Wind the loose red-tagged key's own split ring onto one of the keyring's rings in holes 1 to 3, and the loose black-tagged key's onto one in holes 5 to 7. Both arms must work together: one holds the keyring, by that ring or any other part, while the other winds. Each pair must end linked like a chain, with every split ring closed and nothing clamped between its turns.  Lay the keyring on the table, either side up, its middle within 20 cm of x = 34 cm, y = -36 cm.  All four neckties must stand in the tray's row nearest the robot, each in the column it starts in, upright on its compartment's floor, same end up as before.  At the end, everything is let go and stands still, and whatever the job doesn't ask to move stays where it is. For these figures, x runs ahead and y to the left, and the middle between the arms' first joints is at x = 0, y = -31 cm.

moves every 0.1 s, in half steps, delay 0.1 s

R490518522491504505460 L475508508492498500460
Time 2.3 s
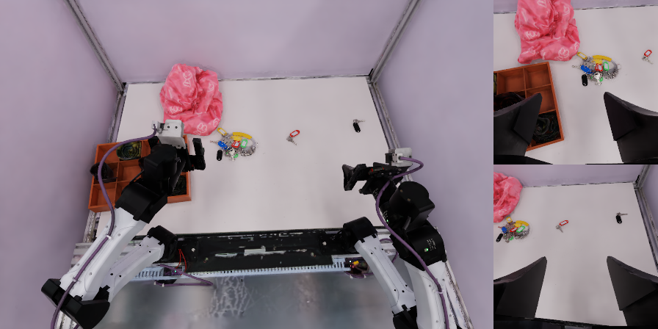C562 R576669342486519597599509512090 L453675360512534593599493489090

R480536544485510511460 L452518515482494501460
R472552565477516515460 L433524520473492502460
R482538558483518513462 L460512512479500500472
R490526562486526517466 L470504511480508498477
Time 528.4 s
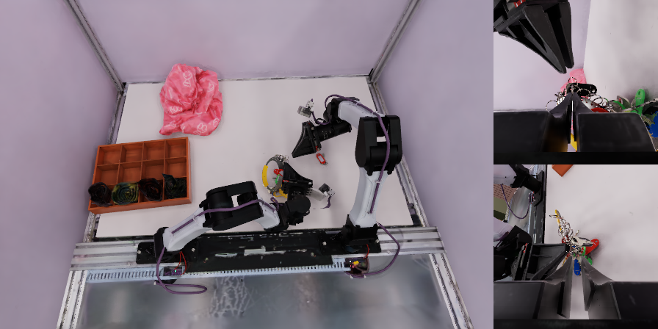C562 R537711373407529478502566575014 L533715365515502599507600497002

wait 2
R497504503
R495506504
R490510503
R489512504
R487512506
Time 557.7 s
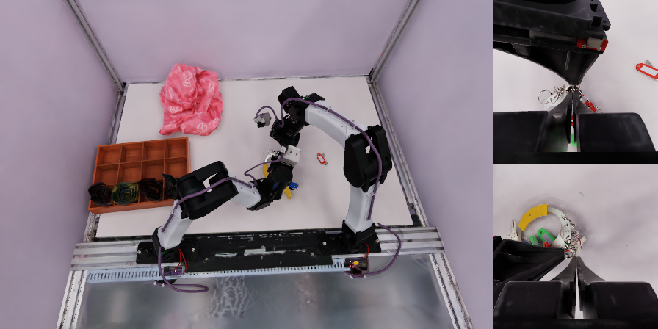C562 R530721383465594501530510595003 L530720379529517594594515468002

R494488550515500502498 L498514536
R494488548515500502498 L496512535
R494488548515502502498 L496512535
R494488548515502502498 L495514533
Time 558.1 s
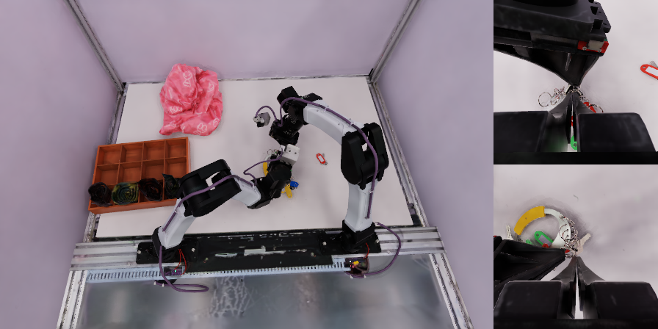C562 R530722385464593501529510595003 L530721381529516594594515469002

R496490547515502502498 L497516532
R496492543513502502498 L497516530
R498492540513502500498 L498518528
R498492536513502500498 L497516526
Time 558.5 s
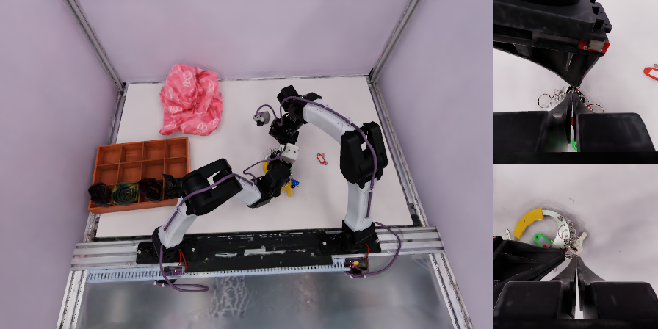C562 R530723386464593502529510595003 L530721382529515595594514469002

R498492534512502498498 L497514524
R497492532512502498498 L496514522
R497492532512502498498 L496514522
R499492530510502499498 L496514522
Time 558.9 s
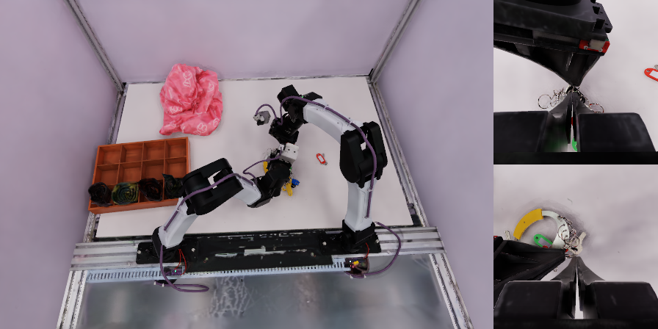C562 R530723387464593502529510595003 L530722383529514595594514469002

R498492528510502499498 L498514520
R499490525510500499498 L499514517
R502490520510500499498 L500512513
R500490515509500501498 L498512507
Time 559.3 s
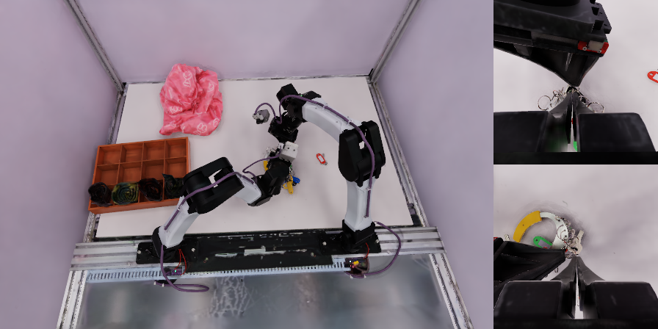C562 R529723389465593504530508595003 L530722385528513595595514470002

R499492511507500502498 L497512503
R499492511507500502498 L497512503
R499492511507500502498 L497512503
R501492510 L497512503
R500492508 L499512502
R500492508 L498512501
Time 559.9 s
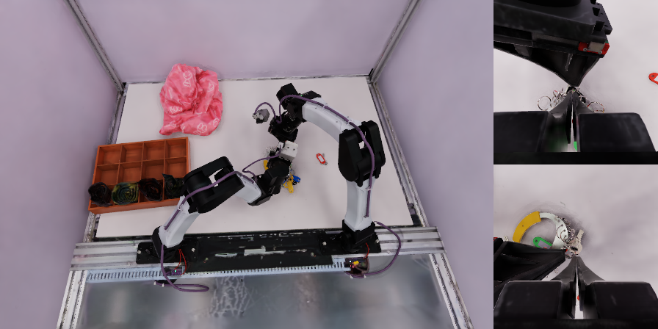C562 R529723389464593504530507595003 L530722385528513595595513470002

R502492506 L498512501
R501494504 L499512498
R501494504 L499512498
R501494504 L499512498
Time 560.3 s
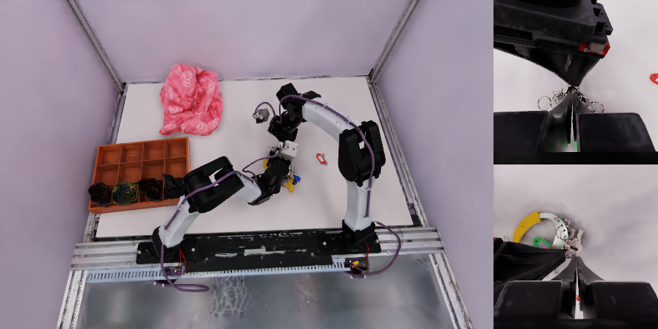C562 R529723390464593505529506595003 L530722386528513595595514471002

R501494502 L499512498
R501494502 L499512496
R501494502 L499512496
R501494502 L499512496
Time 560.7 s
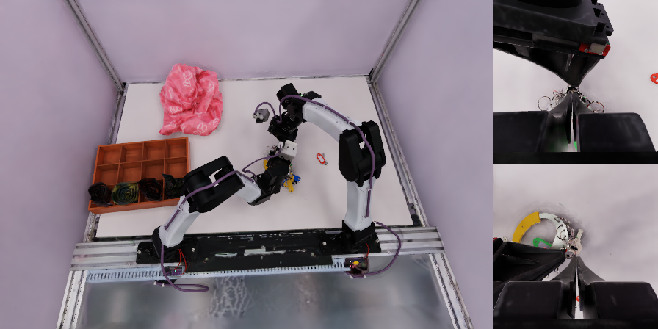C562 R529723390464593505529506595003 L530722386528513595595514471002

R501494502 L499512496
R501494502 L499512496
R500494500 L499512496
R500496500 L499512496
L499514496
L499514496
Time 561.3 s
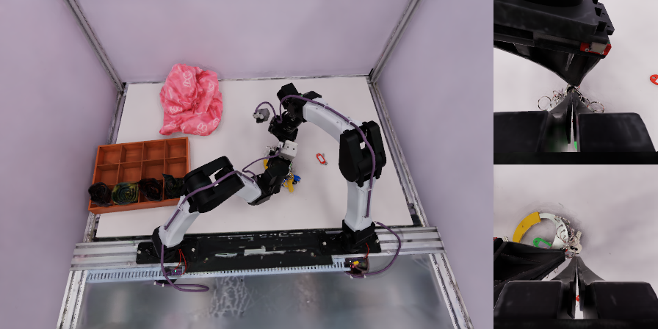C562 R529722390464593506530506595003 L530721386528512595595513471002

L499514496497500505499
L499514496497500505499
L499514496495500506499
L498514494495500506499
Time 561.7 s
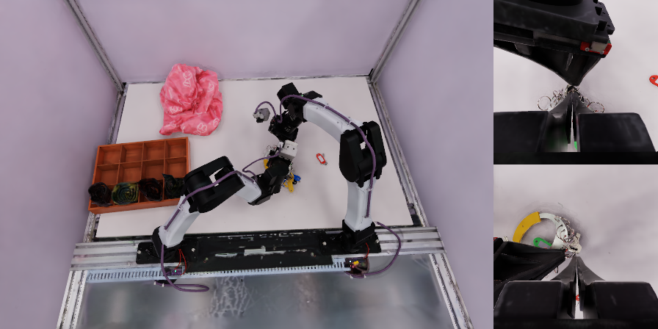C562 R529722390464593507530505595003 L530721386528512595595513471002

L496514495495500506499
L496514495497500505499
L497516497495500506499
L496514495495500506499
L497514497497500505499
L496516495497500505499
L497514497497500505499
L498514494497500505499
L497514497497500505499
L497514497497500505499
R500500500499500498498 L497514497497500505499
R500496500501500496498 L499514496497500505499
R500494500 L498514494497500505499
R500492500502500493498 L497514497497500505499
R498490501502500493498 L497514497497500505499
R498488501503502491498 L495514497495500506499
R500486500500502487498 L497514497495500506499
R500486500499502484498 L496514495497500505499
R500486500496502480498 L496514495497500505499
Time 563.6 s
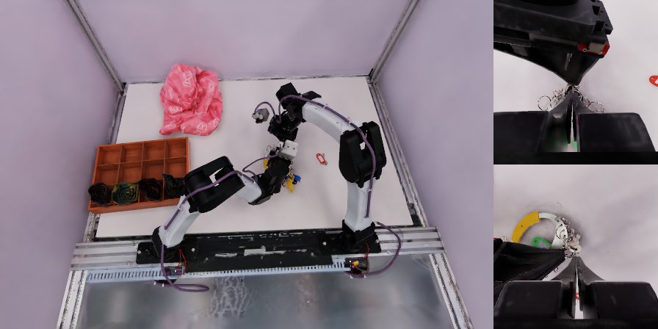C562 R530721390467594508529502596003 L530721386528512595595513471002

R499490498494502479498 L494518494496500507499
R499498498489502478498 L491526492495500510499
R499506496489502478498 L489532491491500513499
R501508496489504478498 L489536491491500513499
